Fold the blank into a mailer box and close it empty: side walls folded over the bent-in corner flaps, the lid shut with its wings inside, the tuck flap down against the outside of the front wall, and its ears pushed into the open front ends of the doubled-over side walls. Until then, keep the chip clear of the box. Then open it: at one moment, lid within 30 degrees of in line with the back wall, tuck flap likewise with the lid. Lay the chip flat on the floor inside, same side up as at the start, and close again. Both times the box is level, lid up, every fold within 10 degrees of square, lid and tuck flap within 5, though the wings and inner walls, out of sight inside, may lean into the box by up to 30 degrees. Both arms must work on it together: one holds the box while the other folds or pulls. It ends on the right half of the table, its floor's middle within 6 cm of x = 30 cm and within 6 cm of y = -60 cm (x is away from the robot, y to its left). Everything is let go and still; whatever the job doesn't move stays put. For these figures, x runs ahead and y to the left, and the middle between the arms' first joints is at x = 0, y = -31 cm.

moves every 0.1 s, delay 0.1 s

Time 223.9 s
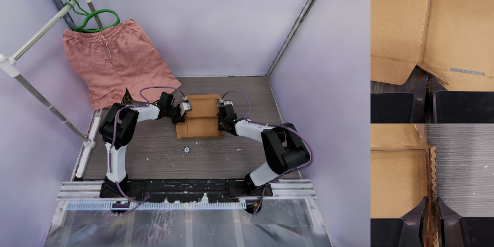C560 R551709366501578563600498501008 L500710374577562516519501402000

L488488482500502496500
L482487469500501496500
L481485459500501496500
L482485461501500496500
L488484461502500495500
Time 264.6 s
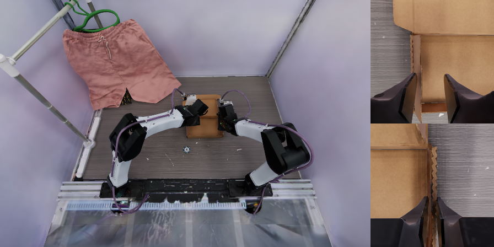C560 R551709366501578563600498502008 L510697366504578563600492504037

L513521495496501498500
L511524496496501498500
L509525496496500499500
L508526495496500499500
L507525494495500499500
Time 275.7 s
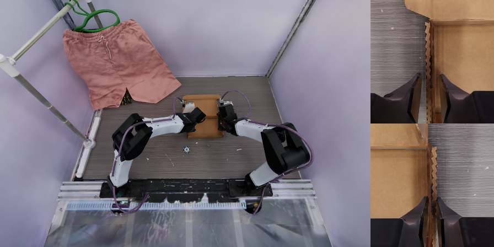C560 R551709366501578563600498502008 L502709363495579561600504503024

L506464503501501498500
L509461514505501490536
L508463522506501485536
L503469528506501482525
L499475531506501481500
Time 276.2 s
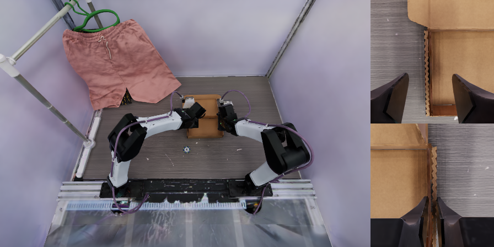C560 R551709366501578563600498502008 L504699368502577564600495503060

L498480529506501481500
L501481527507502481500
L505484527508503480500
L506487529509503479500
L505490529509502479500
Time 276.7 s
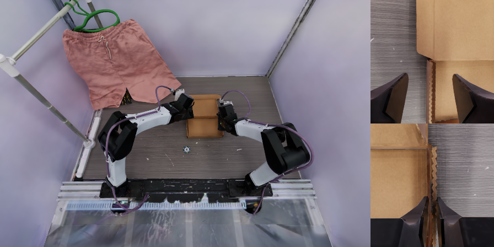C560 R551709366501578563600498502008 L500696378514572568597476505060

L505492528508502480500
L507490522507502484500
L507492518506502486500
L506496514505502488500
L504501511504501490500
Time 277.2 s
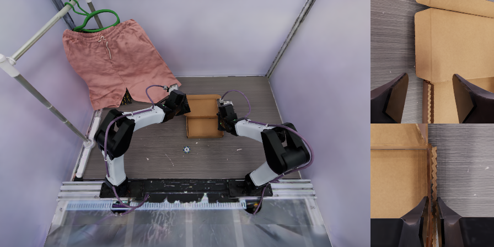C560 R551709366501578563600498502008 L499694386524565572592461504060

L501503510503501491500
L501503510502500492500
L502504508501501493500
L502507504500500496500
L501511500499500498500
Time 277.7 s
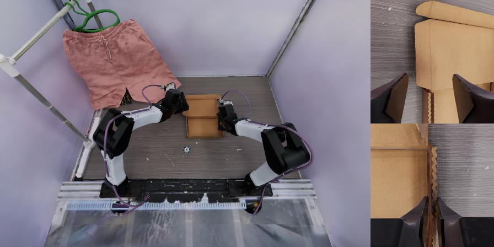C560 R551709366501578563600498502008 L497693389527561574590456503060

L501512499
L501512499
L502511499
L503511499
L503511499
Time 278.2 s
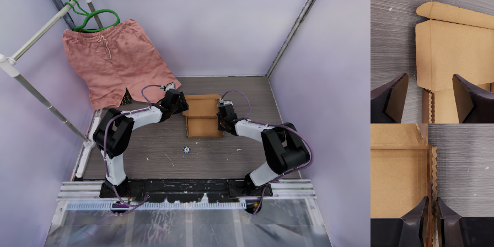C560 R551709366501578563600498502008 L497694389527561574590456504060

L502509499
L502506500
hold
L501498502
L500498501
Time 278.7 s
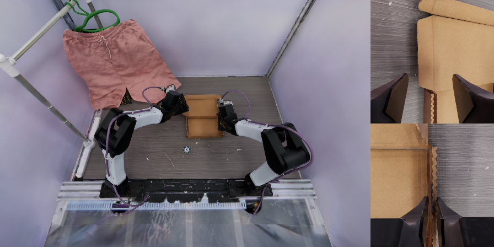C560 R551709366501578563600498502008 L498697389528562573589455504060

hold
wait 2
L502507503
L505514506501500500500
L507521505
L507523503
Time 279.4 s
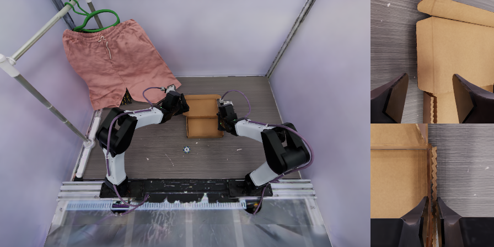C560 R551709366501578563600498502008 L498700390528562573589455504060

L506514501500500500500
L505505499
L507499500
L511498500
L514498500
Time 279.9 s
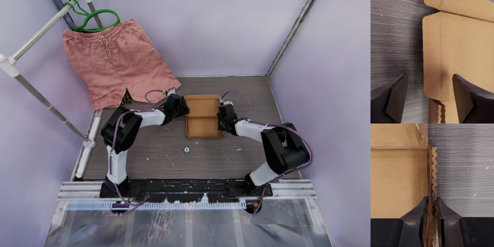C560 R551709366501578563600498502008 L498705390527563573589455505060

L518498500
L517496501
L513493502502500501500
L508488502501499504500
L506484502501499506500
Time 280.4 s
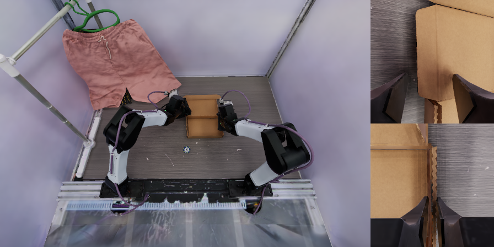C560 R551709366501578563600498502008 L501706389528564572589455505060

L507481501500499511500
L507482498500499515500
L509483497500500520500
L509488496499500524500
L509494495499500527500
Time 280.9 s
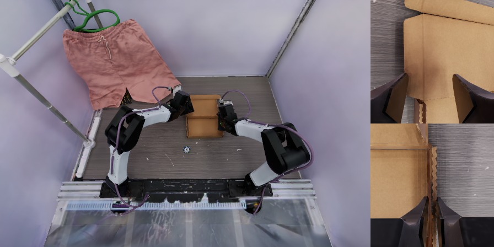C560 R552709366501578563600498501008 L505700391519566573594466506060

L510498494498501527500
L506499492499501521500
L506498492499502518500
L502499494499501517500
L501497499500500516500
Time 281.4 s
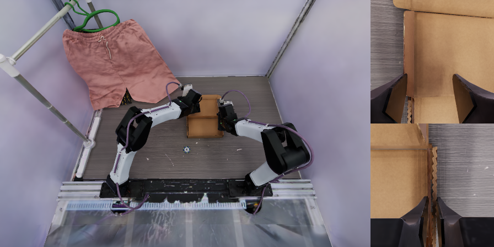C560 R552709366501578563600498501008 L509700390507569572599485505060

L503497498501501514500
L503497496501501513500
L505496496501501511500
L505494498501501508500
L504494498501501506500
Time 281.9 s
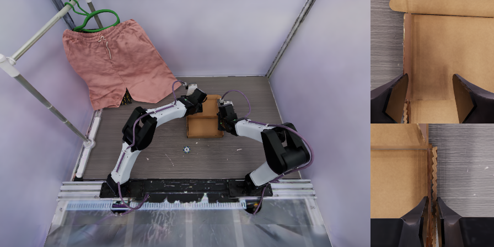C560 R552709366501578563600498501008 L512701391502570572600493504060

L501494497501501505500
L501493497502501505500
L501494497502501505500
L501494498502501505500
L501494498502501505500
L501493497502501505500
L501494497501500504500
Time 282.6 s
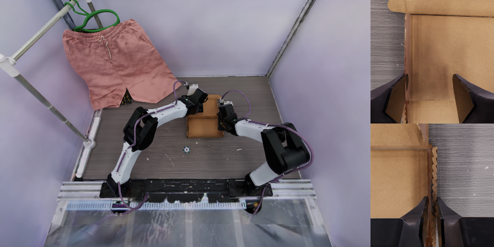C560 R552709366501578563600498501008 L512700391501569572600495504060

L501495498501500503500
L499497500
L498501500
L498502500
L499502501
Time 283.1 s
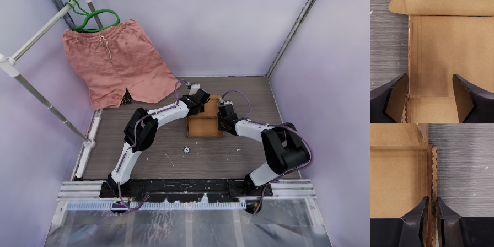C560 R552709366501578563600498501008 L512699390499568573600498503060

hold
hold
hold
hold
hold
R500500500500500500516 L501499501
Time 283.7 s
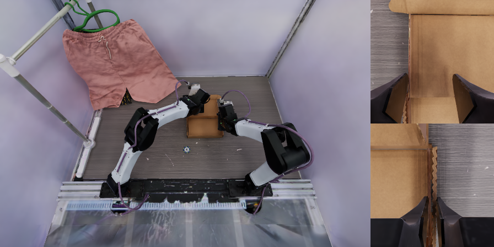C560 R552709366501578563600498501008 L512699390499569573600498503060

R500500500500500500516 L502500500
R500500500500500500513 L503500500
hold
R501501498499500499500
R502502497 L501501499
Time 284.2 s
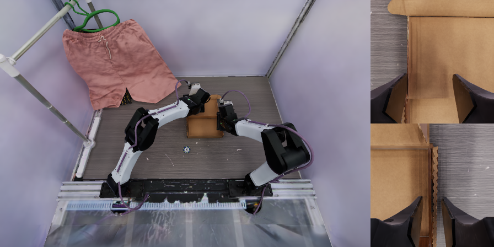C560 R551709366500578563600498502023 L513699391499568573600498503060

R502493495498500498500 L494495498
R503485494497500498500 L487489498
R504477492496500498500 L482479493499501498500
R504467494497500498500 L479470486500501496500
R502463507492500495505 L482467479500501488500
R501466516486500492505 L489465476500502479500
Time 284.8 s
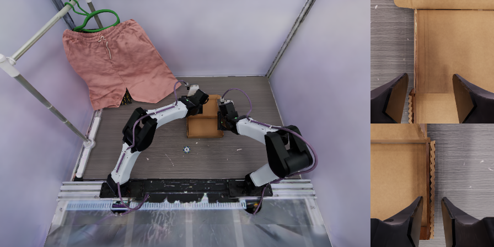C560 R552702365502580560600497502024 L508697387499570571600499503060

R500471525482501490500 L495473474500502474500
R503480524480501488500 L499480475499502472500
R509493508480501488500 L502485482499501476500
R512500506480503486500 L503485481499501476500
R512504508481504484500 L502483479500501474500
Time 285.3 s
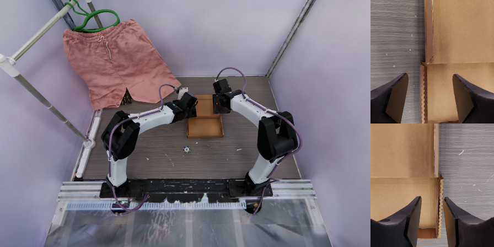C560 R547692379507587548600491503028 L504694377514571569598478503060

R510506514480504482500 L501486474500502473494
R509507514479504481500 L503485475501502471494
R508506515479504482500 L508484479502502470489
R506504515482504483500 L510486480501503471489
R507502506486504486500 L510485486502502476489
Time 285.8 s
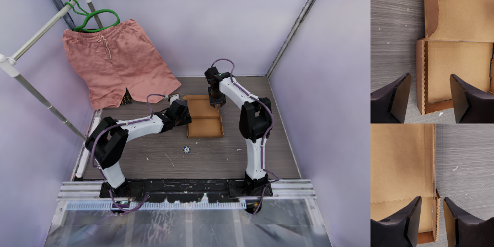C560 R546694394521592533597477502028 L502695366531568566590456504048

R507501496490503490500 L510484486502503476489
R507498490494501493500 L509483484502502476489
R504495492497501495500 L507484486502502479489
R503495495499501496500 L505485487502502482489
R503495495499501496500 L505485490502502483489
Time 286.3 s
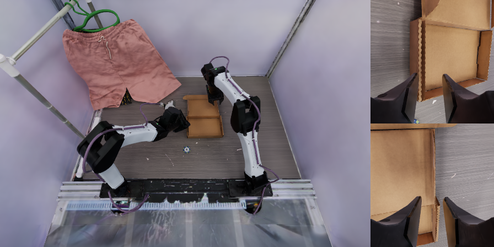C560 R546695395525593527596474502028 L503696361542563565581441504029

R503496495499501496500 L503489489502502485489
R503496495499501496500 L501490489501502487489
R503496495499501496500 L502489490502502488489
R503497495499500496500 L502487492502502489491
R502498497 L500488494502502492493
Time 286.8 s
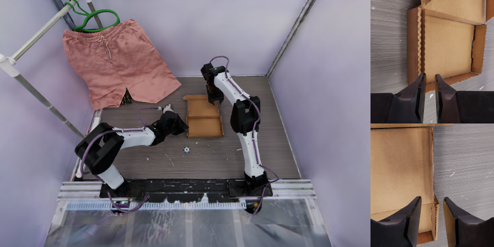C560 R546694395527593527596472502028 L502697357548560564576435505009

R502499498 L499490495502501494495
R502499499 L497492496501501496495
L497492496501501496500
L498491496501501496500
L498491496501501496500
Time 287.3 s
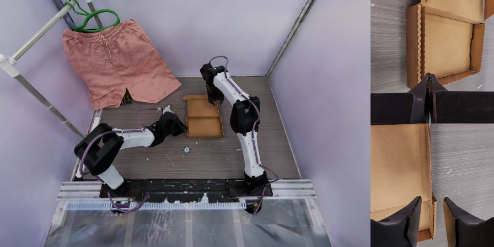C560 R547693394529592526595470502028 L502697357548560564575434505000

L498491496501501496504
L498491496501501496500
L499493497501501496500
L501495498501501497500
L502498499
hold
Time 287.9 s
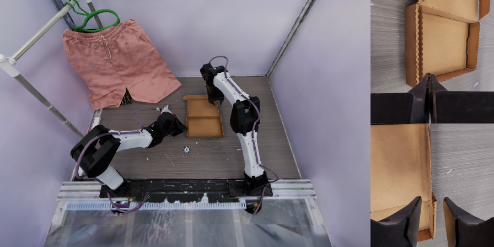C560 R547693394529592526595470502028 L502695356550558564573432504000

hold
hold
hold
hold
hold
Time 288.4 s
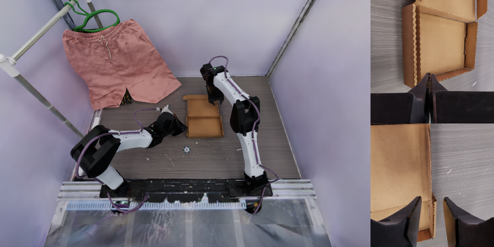C560 R547693394529592526595470502028 L502695356551557564573431503000

R501507503 L501504501500500500500
R501514506500500502500 L502507502501500499500
R503520507 L502511501
R503525507498500502500 L502516501
R504523504497500502500 L502516500
R504522503497500502500 L502514500
R503519503497500502500 L501511500
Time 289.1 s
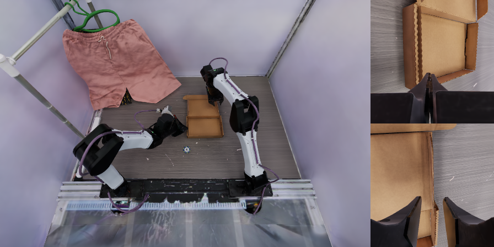C560 R547699396528592526595470502028 L503697356552555565571430502000

R503516502498499502500 L501511500
R503516501497499502500 L500513499
R503514500497500502500 L500515498498500502500
R502511498 L500515498498500502500
R501510498498500501495 L500516498498500502500
